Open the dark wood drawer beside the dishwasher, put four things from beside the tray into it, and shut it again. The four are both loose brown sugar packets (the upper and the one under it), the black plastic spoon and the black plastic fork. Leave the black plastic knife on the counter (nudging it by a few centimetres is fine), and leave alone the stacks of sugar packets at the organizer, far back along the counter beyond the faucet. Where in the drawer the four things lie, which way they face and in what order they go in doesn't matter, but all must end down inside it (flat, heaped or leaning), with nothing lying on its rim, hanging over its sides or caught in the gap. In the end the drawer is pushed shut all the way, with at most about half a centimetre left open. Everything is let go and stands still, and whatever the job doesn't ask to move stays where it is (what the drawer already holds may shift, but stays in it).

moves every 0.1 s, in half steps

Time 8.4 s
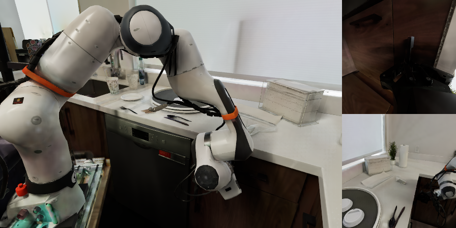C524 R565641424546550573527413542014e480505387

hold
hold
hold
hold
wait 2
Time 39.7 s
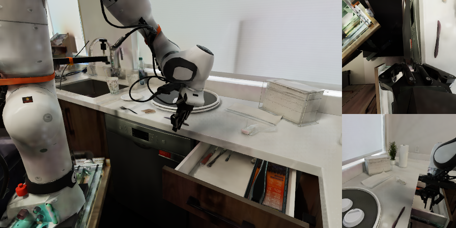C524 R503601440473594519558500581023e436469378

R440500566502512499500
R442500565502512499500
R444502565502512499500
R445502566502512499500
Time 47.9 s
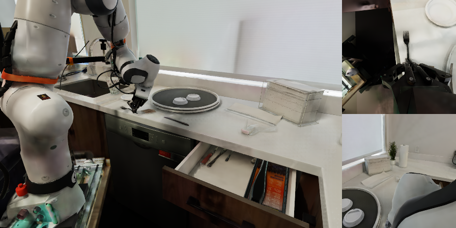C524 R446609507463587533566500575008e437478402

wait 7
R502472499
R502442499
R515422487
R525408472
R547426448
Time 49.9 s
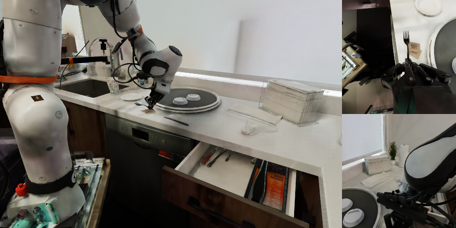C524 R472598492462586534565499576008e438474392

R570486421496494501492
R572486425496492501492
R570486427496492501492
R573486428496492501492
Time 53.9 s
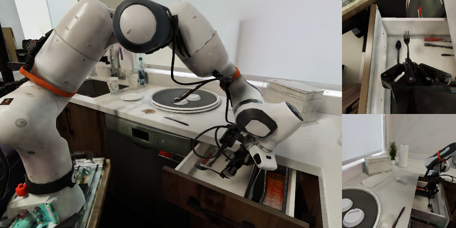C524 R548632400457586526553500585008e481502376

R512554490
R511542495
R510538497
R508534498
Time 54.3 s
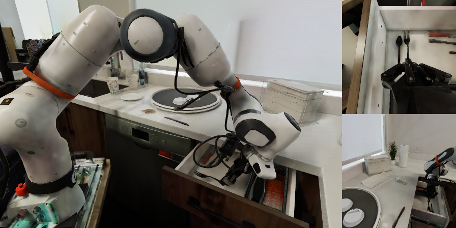C524 R549640399457587525553501585008e483506376

R508528498
R506524500
R506520500
R506516500
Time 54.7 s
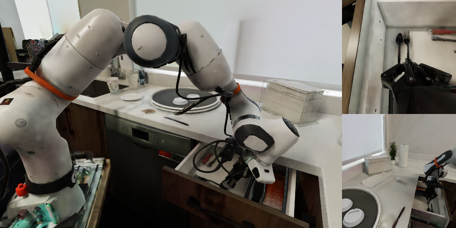C524 R549644399457587525553502585008e485509377

R506516500
R506516500
R506510500
R507504502
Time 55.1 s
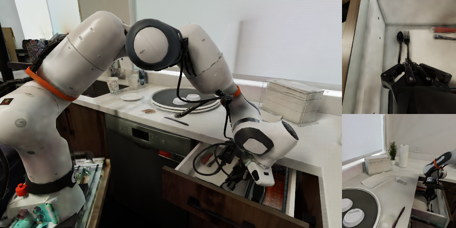C524 R549647399457587525552502585008e486511377

R507500502504502499517
R507498502504502499516
R504496501504502499515
R504498501504502499506
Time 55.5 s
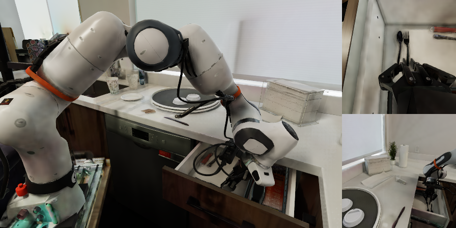C524 R549647399457587525552501585024e486511377

hold
hold
hold
hold
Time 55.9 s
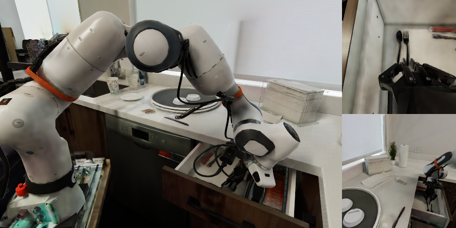C524 R550647399458587527553500585024e486511375

hold
hold
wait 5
R499468498
R499440498
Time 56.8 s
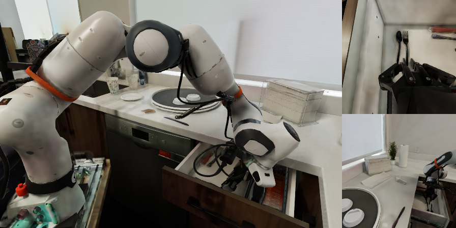C524 R550646399458587527553499585024e486510375

R496410499
R486390502
R467370508495506504500
R450358515492510502500
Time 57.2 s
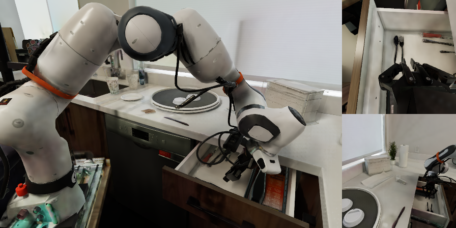C524 R553635401460587528553496585024e483505374

R433352526487514500500
R421350536487516498500
R407364551487518498500
R397378560487518498500
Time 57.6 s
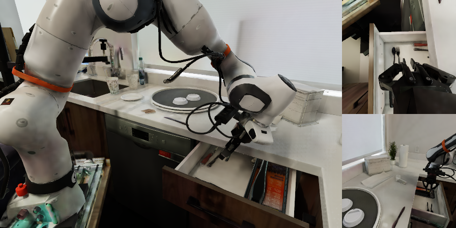C524 R548614408464589528558497582024e471490375

R397412562487516498540
R404442562489514497540
R411464560491512497540
R416482560491512497540
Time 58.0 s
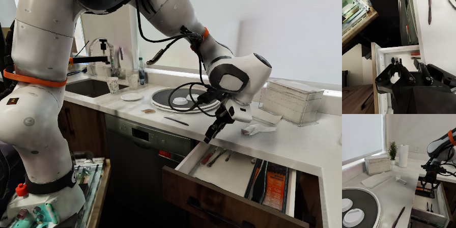C524 R535602420467591527562499579051e458479377

R421490563493512498531
R424492566493512498522
R425492570495512497512
R425492572495512497500
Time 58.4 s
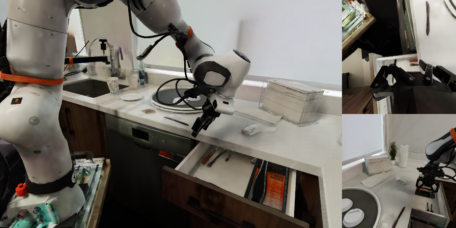C524 R526602431469592525563500577078e452476379

R425490572498512499500
R426490574498512499500
R428488574499512498500
R428490574499514498500
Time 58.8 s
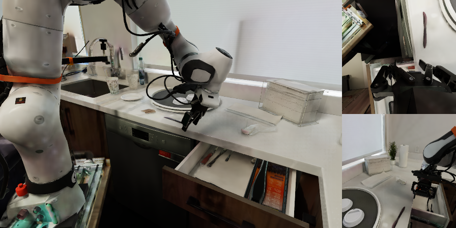C524 R517602443471593524564501576078e447474381

R428490574499514498500
R428490574498514501500
R428490574498512501500
R430490573498512501500
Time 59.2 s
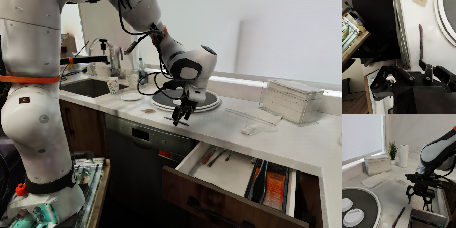C524 R509601454473593523566501575078e444473383

R430490573499512498500
R432490572499514498500
R430490573498514499500
R430490573498514501500
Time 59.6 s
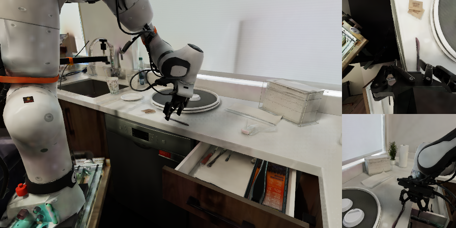C524 R500601466475594523568500574078e442473386

R431490570498512501500
R433492570498512501500
R436494571498512499500
R438496573498512499500
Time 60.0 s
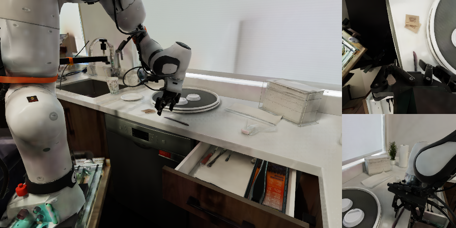C524 R490600479476594524570499572078e439473389

R439498575496512499500
R442500573496510499500
R446502577496510499500
R449504580496510499500
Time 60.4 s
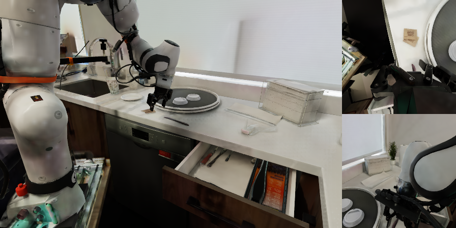C524 R480598490478595524572499570078e437473392

R449506582496510499500
R452506579496510499500
R468506560496508499500
R474506552496508499500
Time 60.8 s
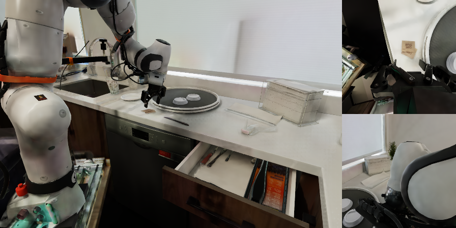C524 R472598501479595524573499568078e437475396

R480506546496508499500
R481506543496508499500
R480506539496508499500
R483506534496506501500
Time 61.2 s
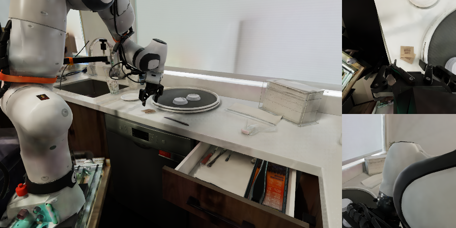C524 R469598506480595523574499568078e437476398

R486506529496506501500
R491506526496506501500
R490506524496506501500
R490506522496506499500
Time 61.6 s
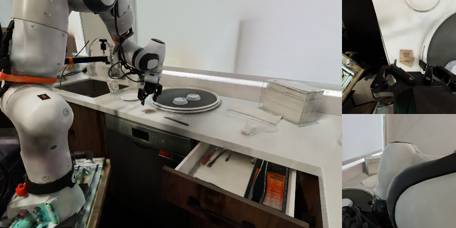C524 R467598509480595523574499567078e437477400

R487504520496506499500
R490504515496506501500
R495504512498506501500
R500506508498506501500
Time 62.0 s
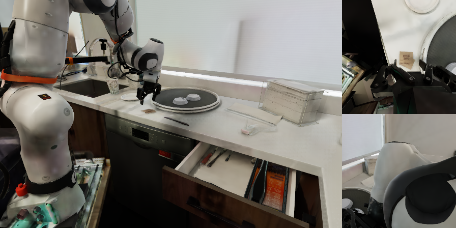C524 R466598510481595523574499567078e437478401

R502506506498506501500
R500506506496506501500
R499506504496506501500
R499504504
R499504502
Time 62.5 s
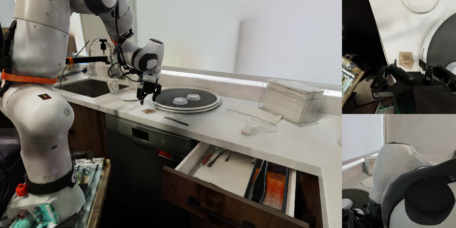C524 R466599511481595523576500565078e437478401

hold
hold
hold
R501498496
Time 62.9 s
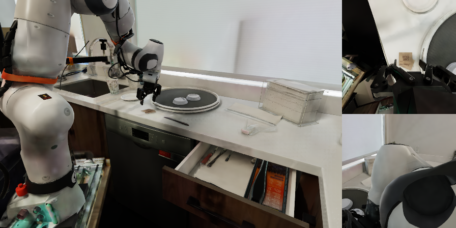C524 R466599512481596523576500565078e438478402

R501498496
R501498496
R499498496
R499498496
hold
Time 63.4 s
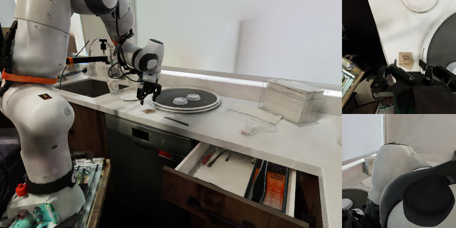C524 R466599511481596522576500565078e437478402

hold
hold
R495516504500498500500
R490532507500496500500
R487544512
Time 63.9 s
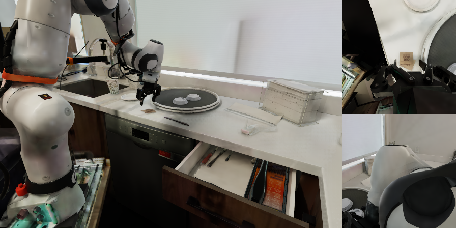C524 R465600511480596521576501565078e438479403

R489546514
R497542518
R501536518
R504530520505498496500
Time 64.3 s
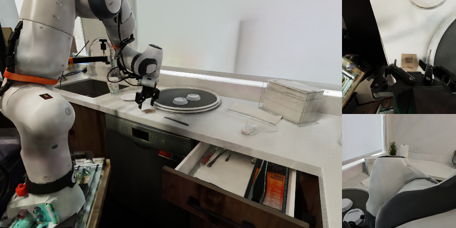C524 R463606512479596519575503566078e439481405

R503528518505500496500
R503520518505500496500
R503520516505500496500
R505522515506500498500
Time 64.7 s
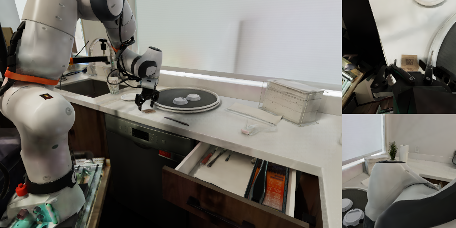C524 R462608512479596519575503566078e440482407

R505522515506500498500
R505518515506500498500
R505514515506500498500
R505510515505500496500
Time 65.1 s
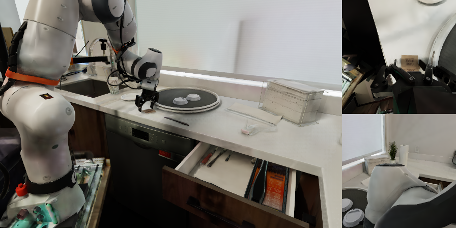C524 R462610513479596520575502566078e440483407

R504508513505500496500
R503506510
R504504505
R502502501
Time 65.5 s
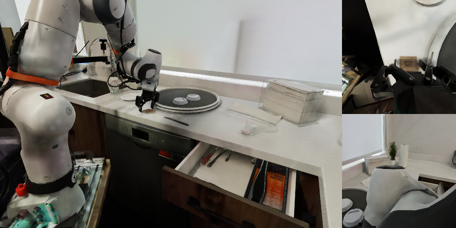C524 R463611514481596521575500566078e440483408

hold
R502500499502498499460
R500500500502498499460
R499500498500498500460
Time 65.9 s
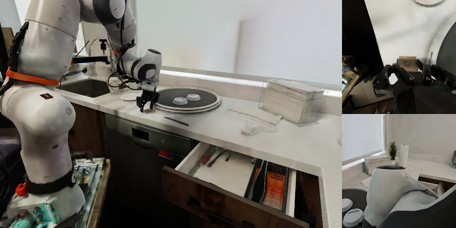C524 R463611515481596522575500566062e440483408

R499500498501500502460
R499500496501500502460
R499500496501500502460
R499500496501500502460
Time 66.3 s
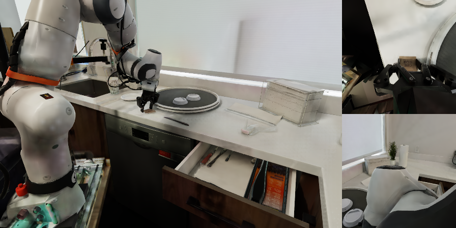C524 R463611515481596522575499567058e440483408

hold
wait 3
R497500497
R495500497
R495500497
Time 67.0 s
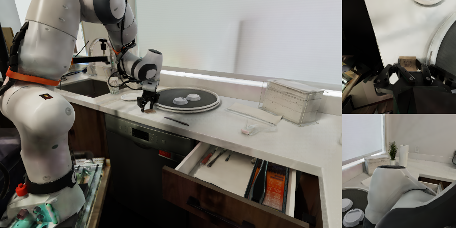C524 R464611514481596522575500566058e441483408

R493500498
R495500497
R495500497
R496500499
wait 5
R501456496
R503412495
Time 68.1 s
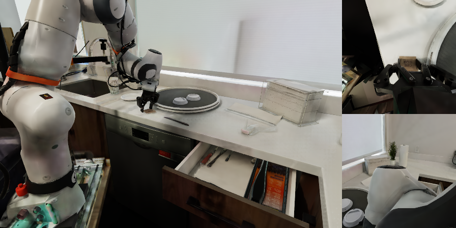C524 R463610514480595522574500567058e440483407

R522402475
R543406456
R556426442499500498490
R566454428
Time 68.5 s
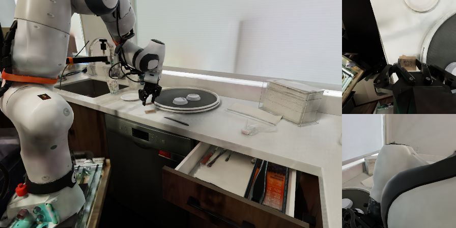C524 R468599509480595522574500567058e438478401

R567472424498496499490
R569480423
R572482425
R572482425500496500490
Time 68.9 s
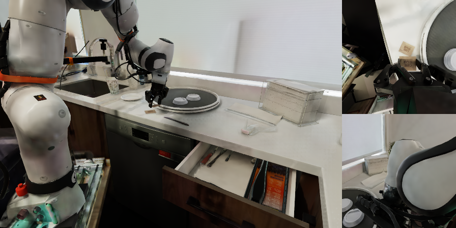C524 R478598499480596521574500568058e439476396

R570480425
R570480425
R570480427500496500490
R570480427
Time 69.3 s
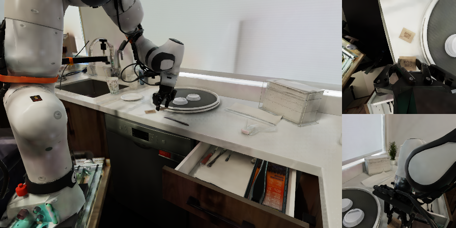C524 R488598488479596521572501569058e440475392

R571480429500496500490
R573482428501496498490
R573484430
R573484428500496500490
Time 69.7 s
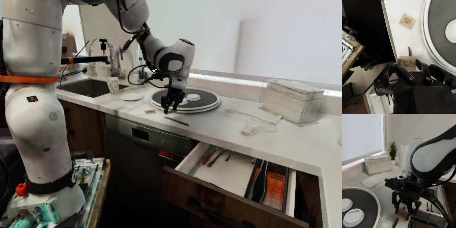C524 R499598477479596521571500570058e442474389

R571486429
R573486430500496500490
R576484434
R576484434502496499490
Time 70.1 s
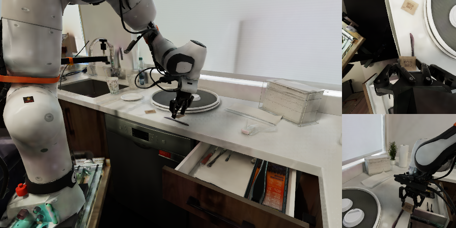C524 R508599466479596520570500571058e444474386

R577484436
R576484434500494500490
R576486432
R576490432
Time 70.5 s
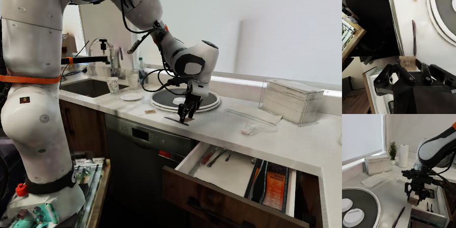C524 R517599454479595521569500572058e446474384

R574492426500496500490
R572496425499494498490
R570498421
R566498420
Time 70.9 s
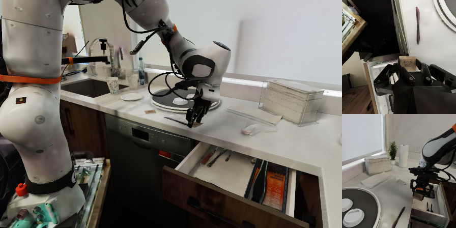C524 R524599444479595521568499573058e447474381

R563498417498494501490
R562498413496494501490
R561502411496494501490
R563504408496494499490
